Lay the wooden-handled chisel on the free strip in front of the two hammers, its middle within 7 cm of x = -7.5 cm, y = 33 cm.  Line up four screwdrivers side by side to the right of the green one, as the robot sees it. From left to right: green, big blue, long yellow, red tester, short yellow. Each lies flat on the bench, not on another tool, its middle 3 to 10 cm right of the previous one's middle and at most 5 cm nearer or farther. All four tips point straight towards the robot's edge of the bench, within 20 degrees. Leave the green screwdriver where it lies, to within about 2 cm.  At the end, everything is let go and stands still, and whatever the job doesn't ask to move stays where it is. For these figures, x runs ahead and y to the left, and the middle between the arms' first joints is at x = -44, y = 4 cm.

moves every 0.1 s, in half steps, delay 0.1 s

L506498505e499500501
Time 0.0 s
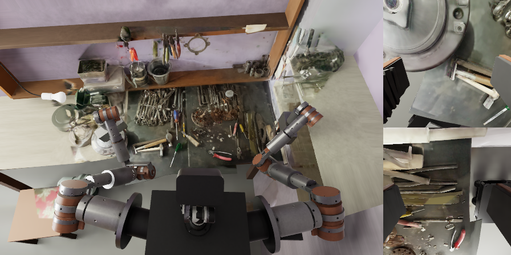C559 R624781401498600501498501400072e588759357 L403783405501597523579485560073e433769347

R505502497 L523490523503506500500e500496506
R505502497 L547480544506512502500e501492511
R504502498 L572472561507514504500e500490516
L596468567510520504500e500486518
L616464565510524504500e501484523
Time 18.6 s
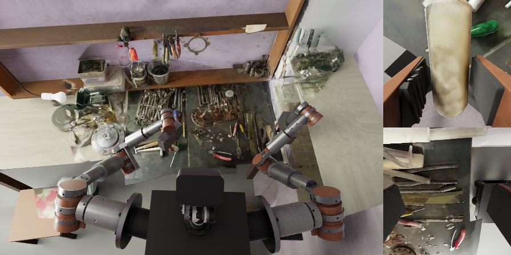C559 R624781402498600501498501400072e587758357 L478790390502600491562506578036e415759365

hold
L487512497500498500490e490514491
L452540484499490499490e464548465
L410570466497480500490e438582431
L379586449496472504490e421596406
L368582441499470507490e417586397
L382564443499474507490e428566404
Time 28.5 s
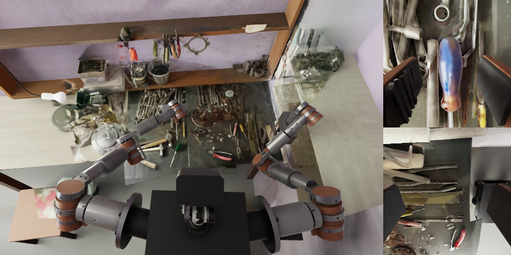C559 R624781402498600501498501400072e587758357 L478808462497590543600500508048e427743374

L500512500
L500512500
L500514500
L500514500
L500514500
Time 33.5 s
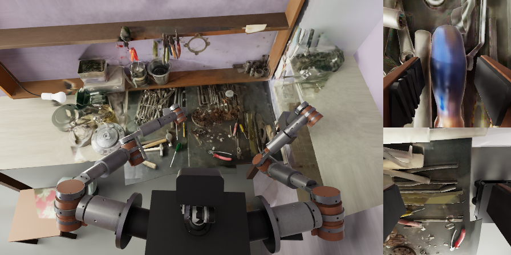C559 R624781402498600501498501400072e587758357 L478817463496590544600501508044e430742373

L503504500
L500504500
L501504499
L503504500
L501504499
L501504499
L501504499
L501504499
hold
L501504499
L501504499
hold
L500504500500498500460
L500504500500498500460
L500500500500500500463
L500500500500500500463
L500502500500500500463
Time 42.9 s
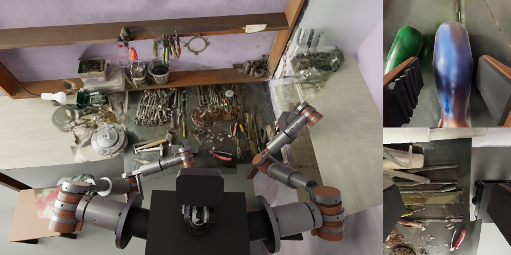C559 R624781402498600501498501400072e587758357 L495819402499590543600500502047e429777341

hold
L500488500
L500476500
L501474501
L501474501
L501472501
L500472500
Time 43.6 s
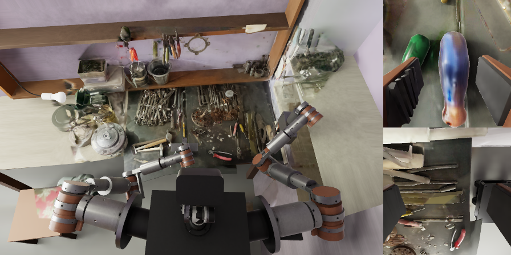C559 R624781402498600501498501400072e587758357 L495812402499590543600500502047e430776343

L500472500
L501472501
L501472501
L501472501
L501484501
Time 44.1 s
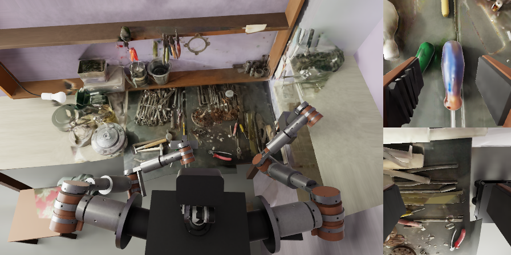C559 R624781402498600501498501400072e587758357 L495805402499590543600500502047e431774345

L500496500e494496510
Le492496509
hold
hold
hold
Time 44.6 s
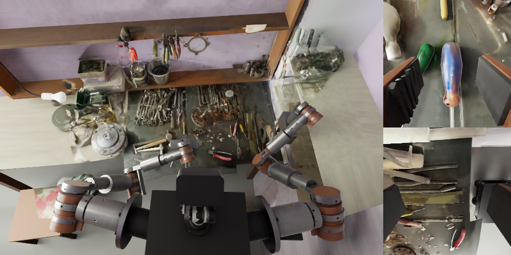C559 R624781402498600501498501400072e587758357 L495804402499590543600500502047e431773346

L502502504e500498503
L503506521500502503500e503490511
L502512540498502506500e508480521
L502518555495500506500e513472530
L501520568493500505500e513464536
L496522577490500505500e516458539
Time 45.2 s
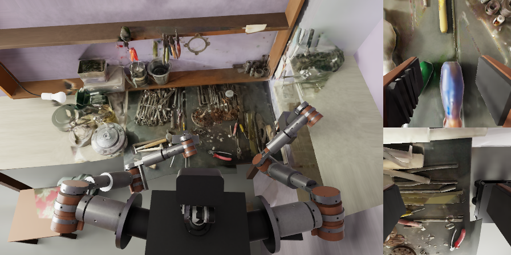C559 R624781402498600501498501400072e587758357 L495808414496592540600504501046e434767352

L492522578489498503500e519450541
L490520574487496502500e519448541
L490516569487496499500e521444540
L490514563487496497500e516446536
L489514552487496494500e516448530
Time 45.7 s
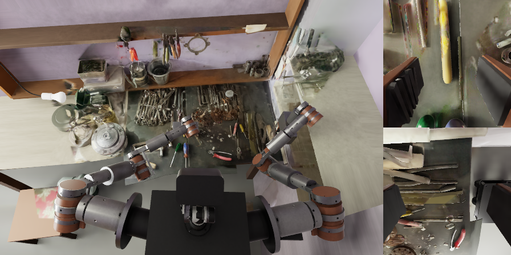C559 R624781402498600501498501400072e587758357 L493815433495596528600505502046e438754362

L491508540488494492500e513454525
L493506529491494495500e513460522
L496504520493496496500e508470515
L496502510e506482508
L499498504e500496503
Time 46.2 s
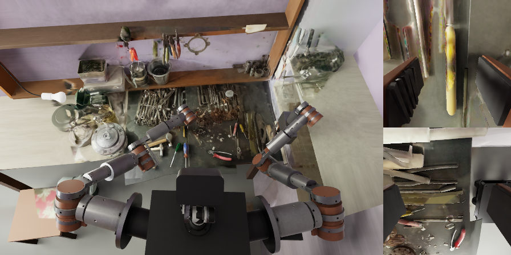C559 R624781402498600501498501400072e587758357 L491817440498598520600501506046e441745367

hold
hold
hold
hold
L499504499500500500482
L500508497500500500482
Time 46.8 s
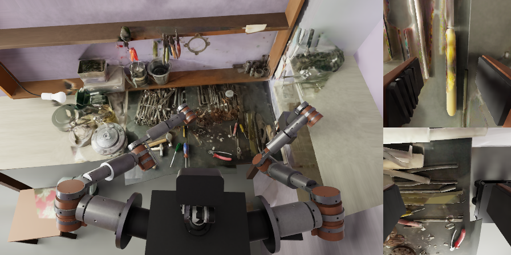C559 R624781402498600501498501400072e587758357 L491817440498598520600500506034e441744367

L500510497500500500495
L500508497
L500508500e487492512
L500508500e484490515
L496506502
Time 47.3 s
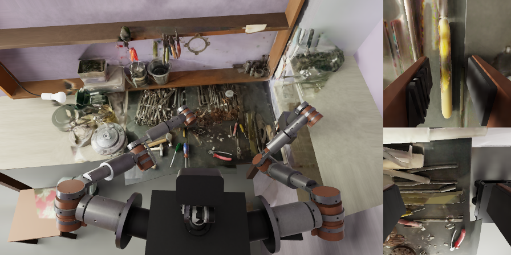C559 R624781402498600501498501400072e587758357 L492819439499598520600500505030e440744368

L499506501
L500506500
L500504500
L500504500e489492509
L500504500e488490511
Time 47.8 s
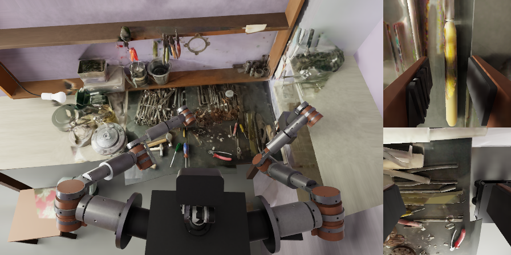C559 R624781402498600501498501400072e587758357 L493821439499598519600500505030e439744369

L495504503
L499504501
L500504500
L500504500
L500504500
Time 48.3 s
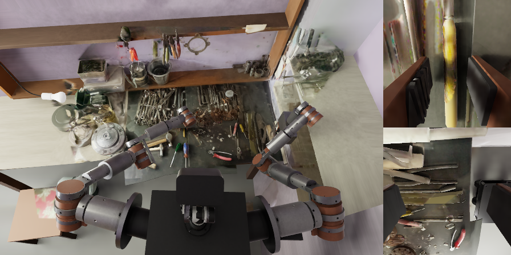C559 R624781402498600501498501400072e587758357 L492822440499598520600500506030e439742370

L499506499e492492509
L500506500e491492510
hold
hold
L499500499
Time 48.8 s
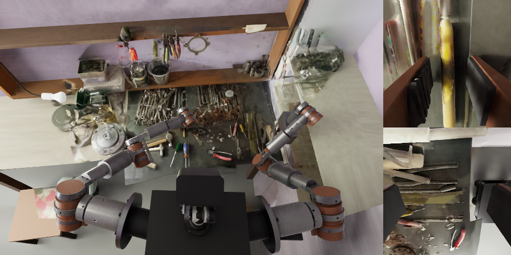C559 R624781402498600501498501400072e587758357 L492822440499598520600500505029e438741371

hold
hold
hold
hold
L500502500500500500471
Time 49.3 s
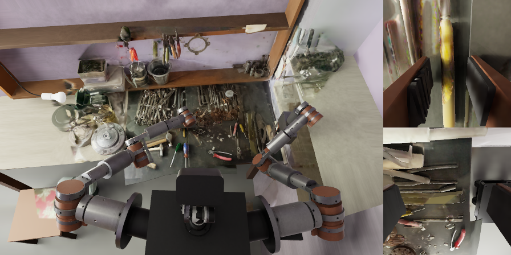C559 R624781402498600501498501400072e587758357 L492822440499598520600500505029e438741371

L500500500500500500471
L499500499500500500487
L497500500500500500488
L499502501500500500488
L500488500
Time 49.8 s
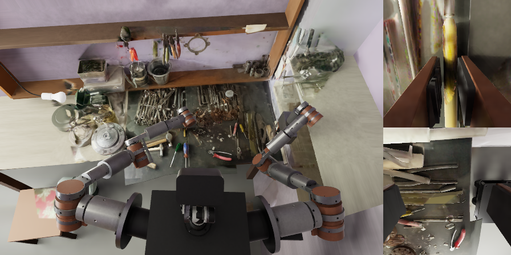C559 R624781402498600501498501400072e587758357 L492822439499598520600499506014e437741371

L500476500
L500472500
L501470501
L501472501
L501484501
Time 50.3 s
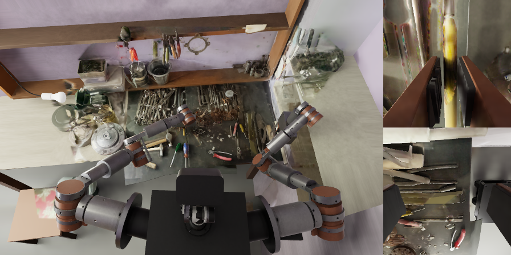C559 R624781402498600501498501400072e587758357 L492816439499598520600500505014e436741372

L500484503
L500476500
L501472501
L501472501
L500472500
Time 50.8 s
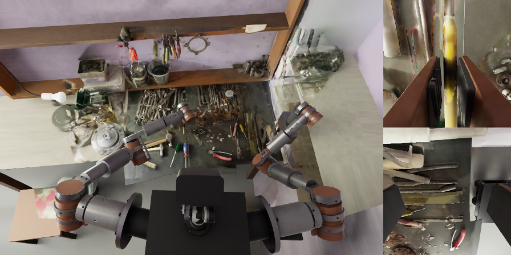C559 R624781402498600501498501400072e587758357 L492810439499598520600500505014e435739373

L500482500
L501494501
hold
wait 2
L525492460492518501490e504502498
L573476367478560504490e512506492
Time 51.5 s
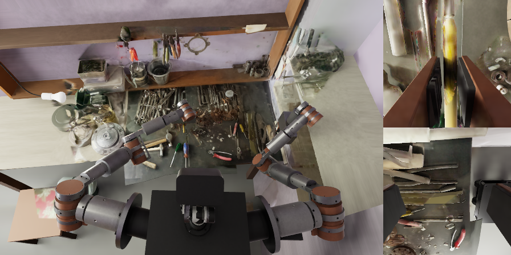C559 R624781402498600501498501400072e587758357 L493807436499599517600501500014e435739373

L591462298468590506490e518510489
L561468332475574504490e516508491
L521488431490540502490e507506495
L505500488
hold
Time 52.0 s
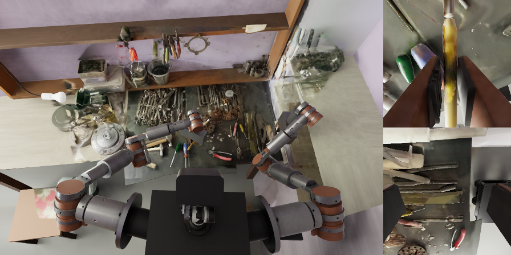C559 R624781402498600501498501400072e587758357 L506801404500600500588500453014e437740372

hold
hold
hold
L500500500500544500490
L500500500500590500490
L499498501500596500490
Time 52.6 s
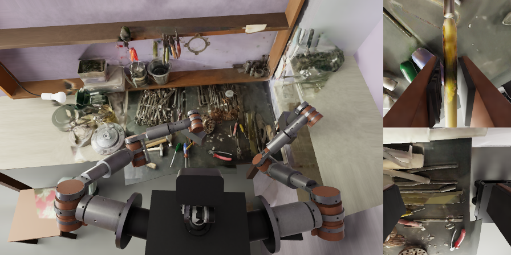C559 R624781402498600501498501400072e587758357 L507801404500600500566500425014e437739373

L499498501500596500490e500502500
L497500503500596500490e502510494
L501502499499596499490
L500500500500596500490
L499498501501596501490
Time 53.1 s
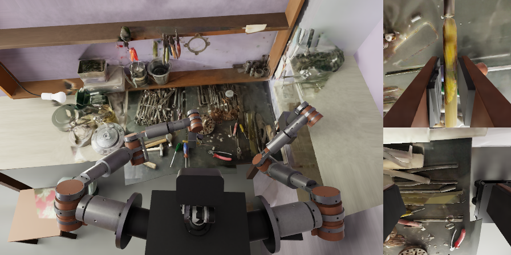C559 R624781402498600501498501400072e587758357 L507801404500600500475500403014e436738374

L499498501500596500490e502510494
L499500501500596500490e504518490
L503502497499596499490
L500500500500598500490
L499512501496562496490
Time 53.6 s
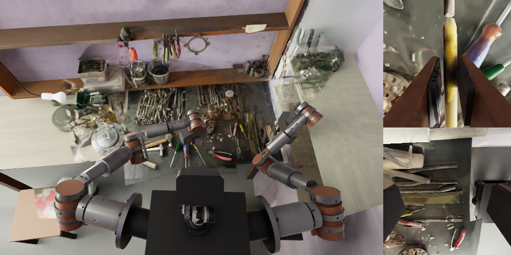C559 R624781402498600501498501400072e587758357 L507801404500600500406500467014e436737374

L500524500488528495490e509524484
L499520499490516496490e516528479
L502520494488514495490
L503524497487522494490
L501518499490516496490
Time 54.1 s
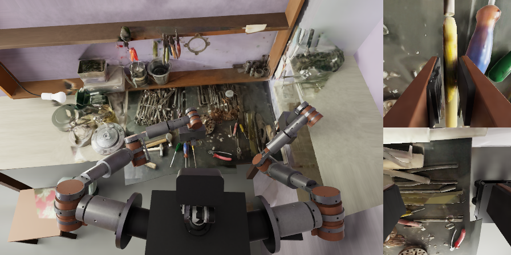C559 R624781402498600501498501400072e587758357 L506808404504599489401502489014e438739373

L500518500491514498490
L501522499490518496490
L500518497490516496490
L500516500494508498490
L501516501
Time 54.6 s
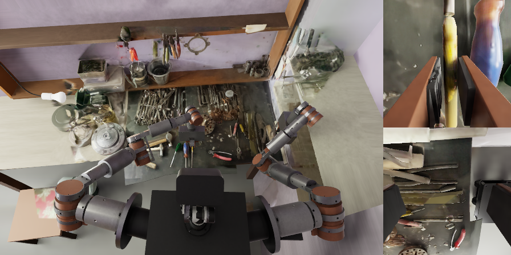C559 R624781402498600501498501400072e587758357 L506813404504598481400505502014e441736372

L501516499
L500514500
L500512500
L500510500
L499508499
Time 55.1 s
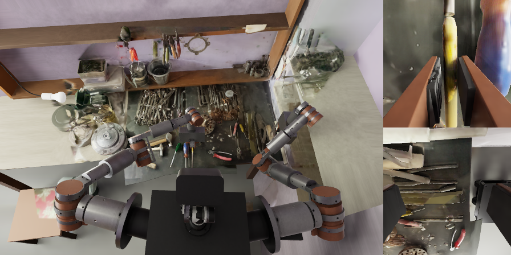C559 R624781402498600501498501400072e587758357 L507816404505598480400505501014e442737371

L499508499
L500510500
L500508500
L500508500
L501508499
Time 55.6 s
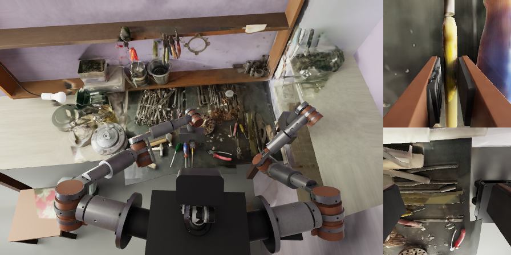C559 R624781402498600501498501400072e587758357 L507818404505598480400505501014e443737371

L501506499
L500504500
L500504500
L500504500
L500504500
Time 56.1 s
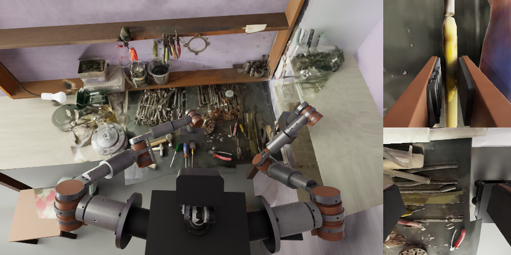C559 R624781402498600501498501400072e587758357 L507820404505598480400505501014e444737370

L500504500
L500506500
L500506500
L500504500
L500504500
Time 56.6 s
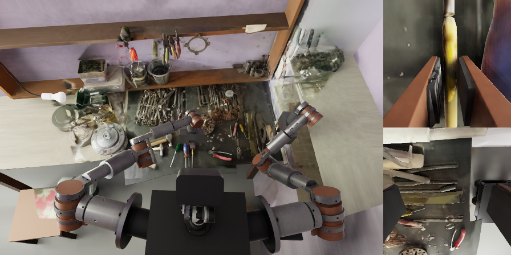C559 R624781402498600501498501400072e587758357 L507821404505598480400505501014e444737370

L500504500
L500504500
hold
hold
hold
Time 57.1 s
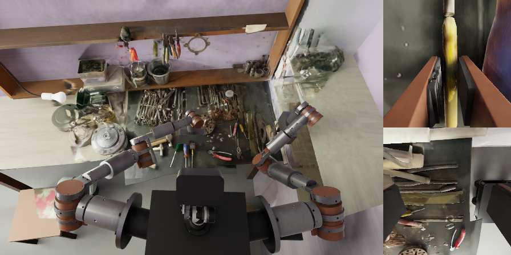C559 R624781402498600501498501400072e587758357 L507822404505598480400505501014e444737370

hold
L500500500500500500514
L501500499500500500507
hold
hold
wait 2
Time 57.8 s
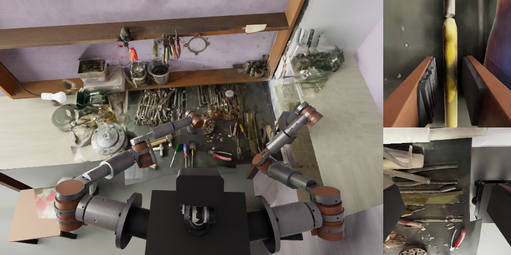C559 R624781402498600501498501400072e587758357 L507822404505598480400505501021e444737370

hold
L500488500
L500476500
L500474500
L499474501
L499482501
L500482500
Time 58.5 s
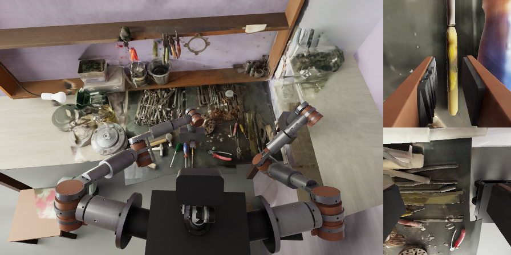C559 R624781402498600501498501400072e587758357 L507816404505598480400505502021e443737371

L500476500
L500474503
L500474500
L500482500
L500494503
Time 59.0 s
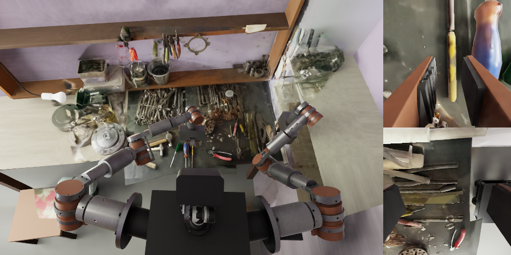C559 R624781402498600501498501400072e587758357 L507809404505598481400505502021e441736372

hold
hold
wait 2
L499498499500502500500e496506499
L490488499501508499500e490518496
L477478501504512498500e478532494
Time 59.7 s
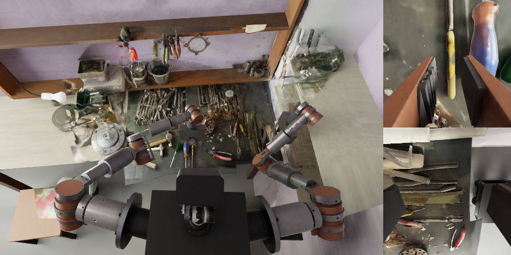C559 R624781402498600501498501400072e587758357 L506808404504598481400505505021e440738372

L464468508507514498500e472544489
L447458517511514497500e468552485
L427452528514508499500e462556480
L404454533516500500500e463558475
L387456531514492502500e463558472
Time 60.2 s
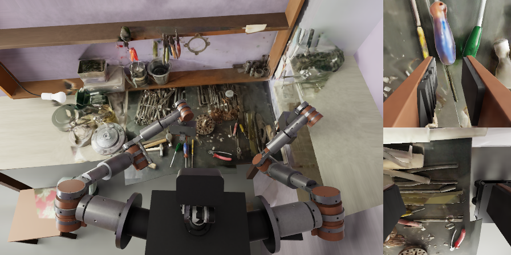C559 R624781402498600501498501400072e587758357 L489796409503600492401504515021e432749368

L380462524511486502500e466550472
L388470515510484504500e469542475
L408480507507486504500e478532480
L443490501504492501500e488520487
L479496500e494508495
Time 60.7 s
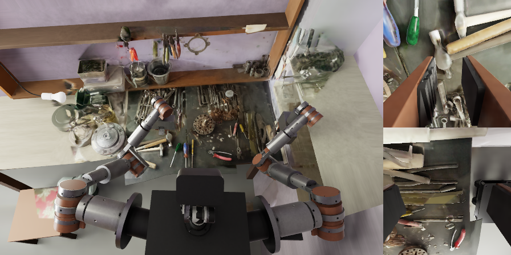C559 R624781402498600501498501400072e587758357 L463789413500600501400500504021e425759363

L496500499
hold
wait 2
R497502503500496500500e499500499
R491504516501482499500e496498499
R481508531503462497500e493496499
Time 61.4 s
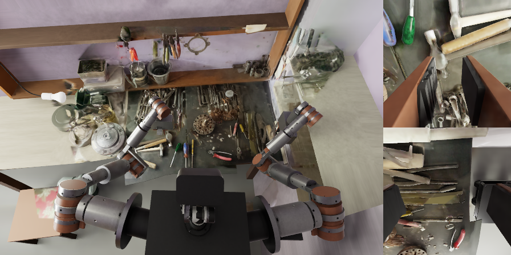C559 R624782403499600501504501400072e587758357 L462789413500600501400500504021e425760362

R470510546504448496500e490496499
R460512558504436496500e487492499
R446516564504428496500e484492500
R435518568505422494500e483492498
R427520567505418494500e481492497
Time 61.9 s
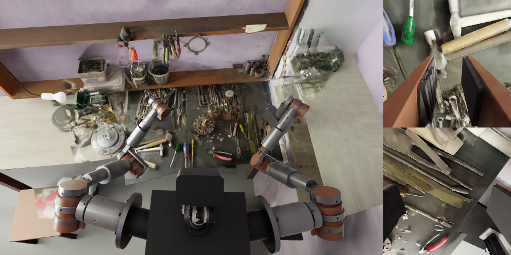C559 R614785417502600505557503418072e584757357 L462789413500600501400500504021e424760362

R419520562507420495500e483492498
R415520556507422495500e484492497
R418520547505428494500e486492498
R424518537504438496500e487492499
R435514528503448497500e489494498
